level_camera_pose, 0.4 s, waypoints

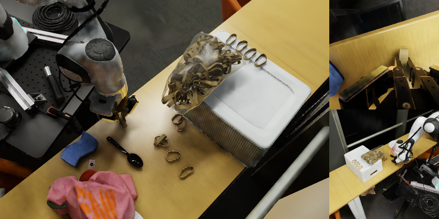R -137 885 409, 3 100 -7, 88 0 47, 12. Camera 900, 1 89 45, 100 -1 0
R466721352503600493588500547012

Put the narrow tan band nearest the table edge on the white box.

R478692367505600495563500578000
